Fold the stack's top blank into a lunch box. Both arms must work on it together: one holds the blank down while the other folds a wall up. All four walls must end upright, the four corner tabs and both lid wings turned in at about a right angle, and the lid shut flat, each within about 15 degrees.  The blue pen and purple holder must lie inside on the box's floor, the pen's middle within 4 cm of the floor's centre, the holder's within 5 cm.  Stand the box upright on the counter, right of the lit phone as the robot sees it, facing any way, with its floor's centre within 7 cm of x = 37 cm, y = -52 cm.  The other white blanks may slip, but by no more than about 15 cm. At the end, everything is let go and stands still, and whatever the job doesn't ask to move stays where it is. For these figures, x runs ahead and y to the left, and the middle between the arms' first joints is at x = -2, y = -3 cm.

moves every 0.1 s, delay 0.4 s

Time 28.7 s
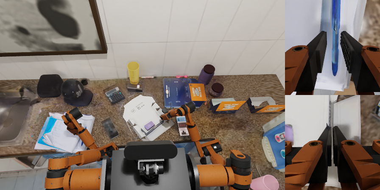C558 R531804394476591533580499560002e591777322 L385810357500600505600500496020e433773315

hold
hold
hold
hold
L500500500500500500486
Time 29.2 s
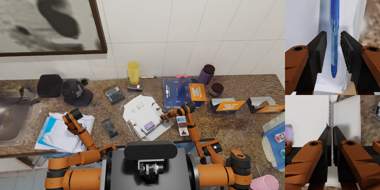C558 R531804394476591533580499560002e591777322 L386810357500600505600500496020e432774314

L500500500501500500486
L500500500500500500492
hold
hold
hold
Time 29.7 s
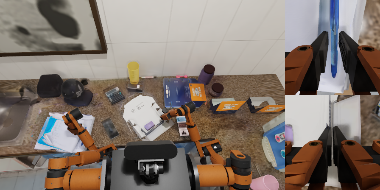C558 R531804394476591533580499560002e591777322 L386810357500600506600500496010e432774313

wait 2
L500499500
L501497500
L503485501
L506475501e531473528
L515470506501502500500e535469530
L524469510501503499500
L534477517501508500500
